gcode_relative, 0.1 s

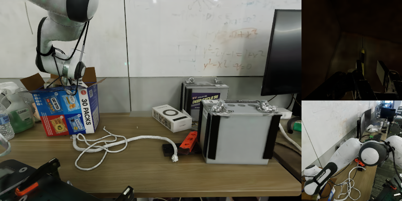R 491 501 76, -26 25 -93, 68 73 0, 31. Camera 11 -261 424, 84 43 -33, 45 -89 -2

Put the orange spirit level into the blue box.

G91 G1 X-2.1 Y-2.1 Z5.4 A0.0 B0.0 C0.0 S30.3
